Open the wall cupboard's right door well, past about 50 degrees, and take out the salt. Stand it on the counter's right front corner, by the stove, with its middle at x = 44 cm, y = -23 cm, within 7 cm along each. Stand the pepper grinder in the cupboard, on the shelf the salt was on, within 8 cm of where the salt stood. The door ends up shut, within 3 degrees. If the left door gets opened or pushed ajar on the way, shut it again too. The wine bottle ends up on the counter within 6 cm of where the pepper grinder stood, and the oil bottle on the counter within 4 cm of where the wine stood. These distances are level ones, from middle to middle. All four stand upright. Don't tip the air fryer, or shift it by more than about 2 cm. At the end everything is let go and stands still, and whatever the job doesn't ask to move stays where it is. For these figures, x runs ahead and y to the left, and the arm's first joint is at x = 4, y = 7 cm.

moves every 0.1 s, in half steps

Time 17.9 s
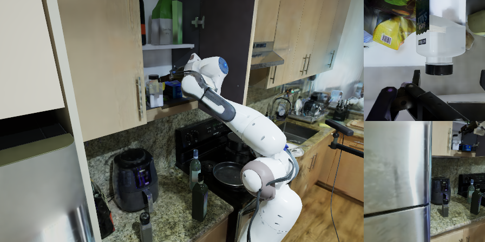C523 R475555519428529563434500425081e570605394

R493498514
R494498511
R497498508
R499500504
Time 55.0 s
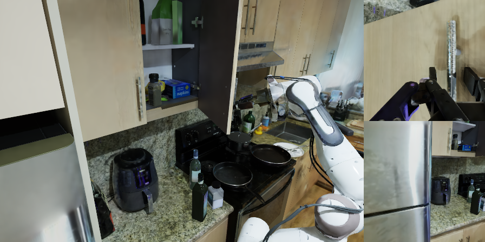C523 R556580487412538529469500405042e620629373

R429500479500510500500
R427500483500510500500
R429500486500510500500
R429500490500510500500
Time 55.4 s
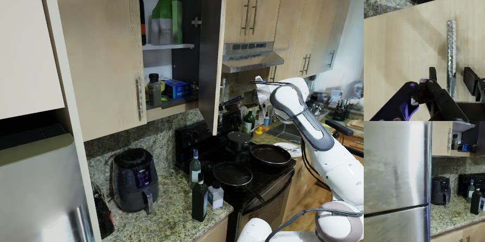C523 R539581483414538536462500408042e616628366

R431500493500510500500
R429498498500510500500
R428498500500510500500
R427498504500512500500
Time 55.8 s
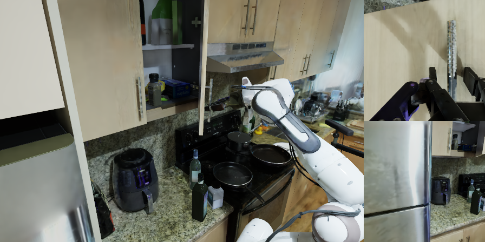C523 R525581483417538541455500411042e612626363

R428498505500512500500
R429498509500510500500
R428498511500510500500
R429498515499510502500
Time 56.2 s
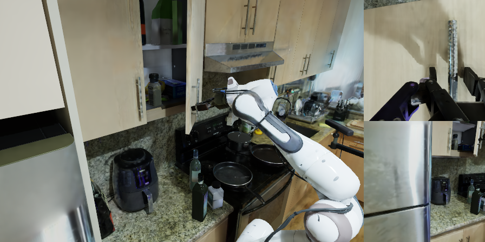C523 R511581485421538548449500414042e605621363

R429498515500512500500
R432498519500510500500
R433496523500510500500
R433496528500510500500
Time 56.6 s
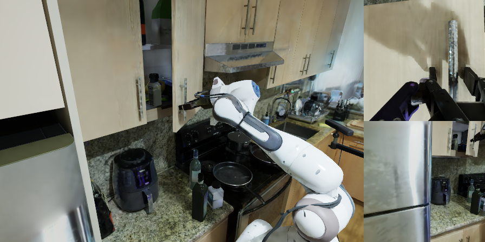C523 R497581489424538553443500418042e597616365

R433496528500510500500
R434496530500512500500
R436496533500510500500
R437496535501510498500
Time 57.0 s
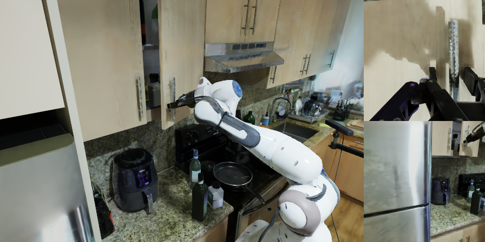C523 R484581495428538558437500422042e588611369

R438496538501510498500
R441494541500512500500
R444494538502510501500
R464494524502506501500
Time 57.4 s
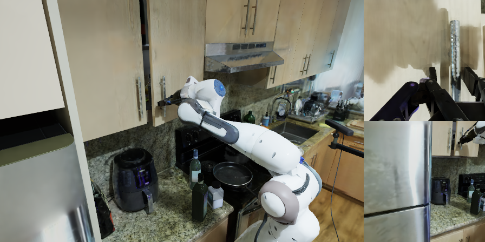C523 R472581503432538563432500427042e578607375

R472494520500504500500
R479494518500506500500
R472496524501506498500
R480498514
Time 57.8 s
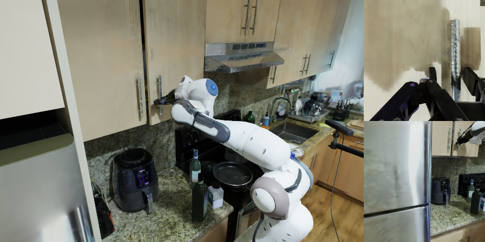C523 R468581507435538565429500429042e573606378

R486496510
R489494507500502500500
R483496511
R483498511500504500500
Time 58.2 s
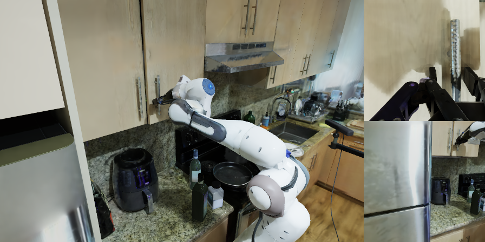C523 R466581509435538566429500430042e571606380

R488496509
R490496505
R489496507
R488496511500502500500
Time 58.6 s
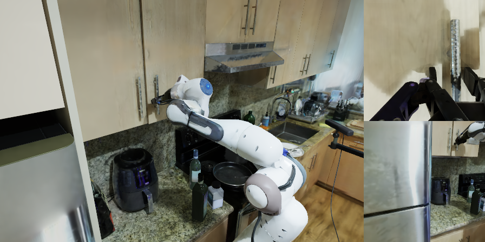C523 R464581511436538567428500431042e569605381

R489498507
R493498502
R497496497
R499496497
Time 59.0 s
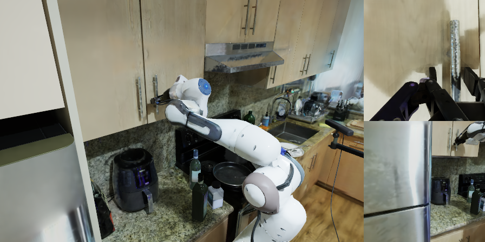C523 R464581512436538567427500431042e568605382

R499496497
hold
hold
hold
R511500487
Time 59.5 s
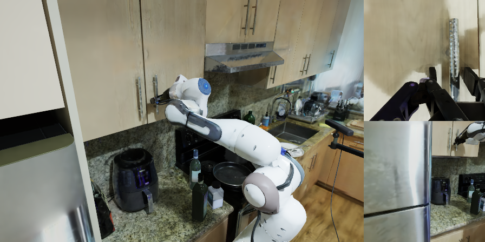C523 R463581511436538567427500431042e568605382

R523502476
R540510463
R546516459499502497500
R548530472497504497500
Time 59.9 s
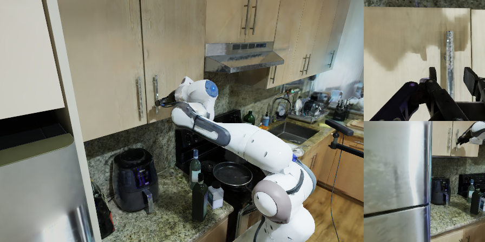C523 R471582504438539568426500432042e574607374

R548538485497506497500
R545552505495506496500
R542556513496508494500
R540554520494508494500
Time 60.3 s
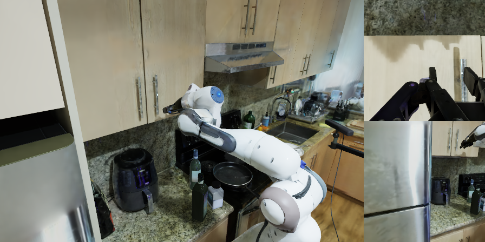C523 R481593505443544569423500436042e577608369

R537554521493508495500
R534554525493508495500
R535554527494508494500
R532552528494510494500
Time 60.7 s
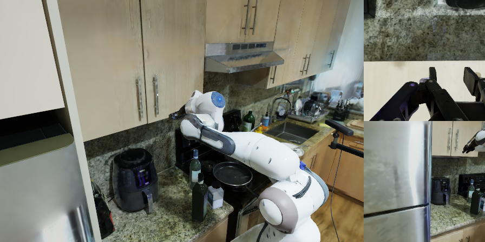C523 R488604510449550570419501441042e577609368

R532552530493510495500
R531554532493510495506
R529554531493508495506
R529554533493508495507
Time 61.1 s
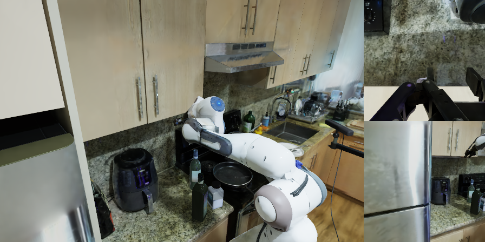C523 R495615517456556571415500447048e575608369

R529552533493508495500
R530552536493510495500
R529552533493510495500
R529552533493510495505
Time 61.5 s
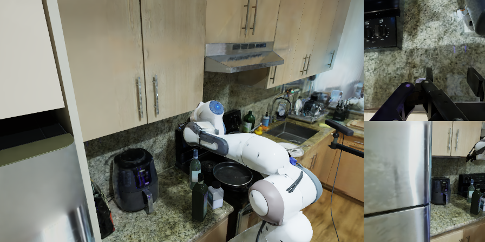C523 R501627523463561570412500453051e572607372

R529552533492508497505
R528552535492508497506
R528554535493508495500
R528554535493510495505
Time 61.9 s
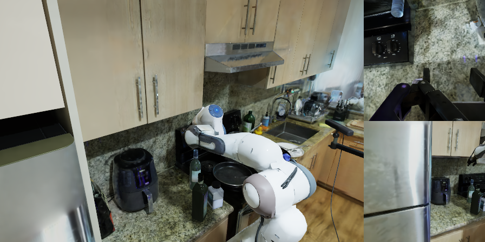C523 R507638530469566568409500459058e570606377

R529552533492510497500
R529552531492510497506
R529552531492510497500
R529554533493510495500
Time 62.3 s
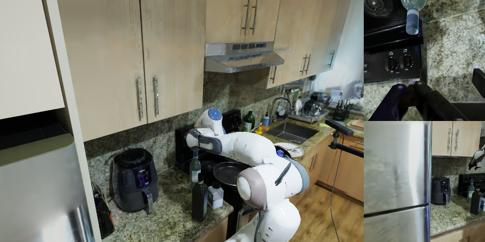C523 R514649536476571566406500466064e567605382

R529554533493508495500
R529552533492508497500
R526546528494508498500
R517528519496506499500
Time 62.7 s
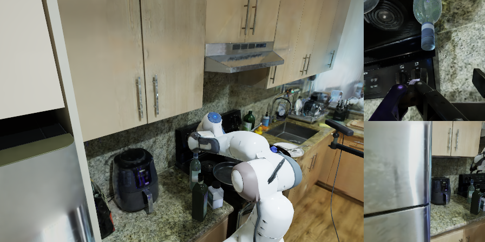C523 R520660542481575563404500471064e564605389

R512524515498504499500
R512522515496504499500
R513526517496504499500
R509520516498504499500
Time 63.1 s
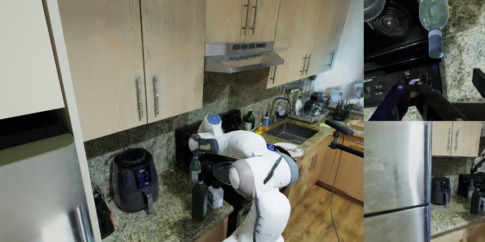C523 R522665545484577562403500474064e563605392

R506510508
R506510506498502499500
R504512506
R506512508
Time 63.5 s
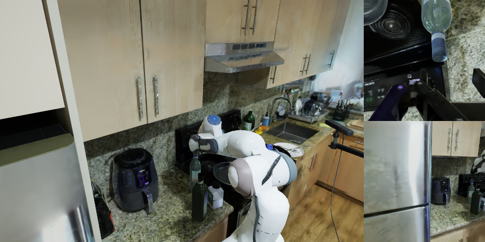C523 R524667545485578561403500476064e563605393

R507510511500502500500
R505510510
R502508507
R499502504
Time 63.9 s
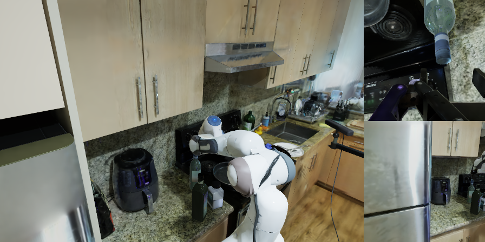C523 R525669547485578561403500477064e563605395

hold
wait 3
R497512508
R495526515
R492542529
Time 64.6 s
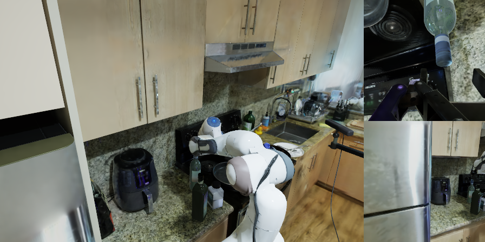C523 R524672549486578561403500477064e562605398

R490548535
R489550537502502501495
R489546532502502501495
R492530523
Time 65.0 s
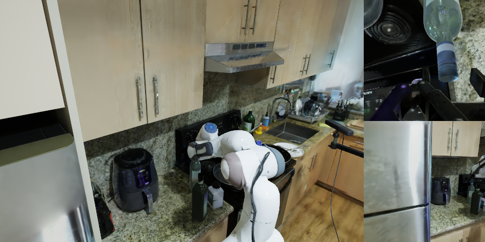C523 R522682555486577562403501477059e559607406

R495522520
R496518518
R496524518
R495520515
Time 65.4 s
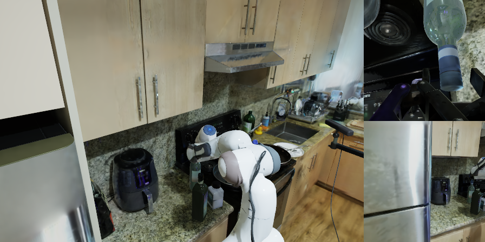C523 R522686558486577562403501477059e558608411

R497512509
R497508508
R497510509
R497512509
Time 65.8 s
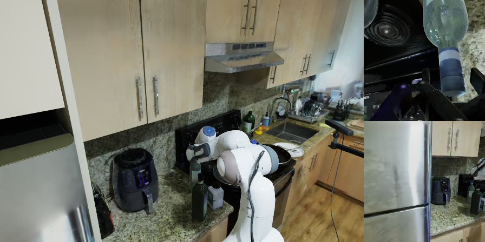C523 R521688560486577562403501478059e557609413

R497514509
R497510508
R498504506500500500460
R499500504500500500460
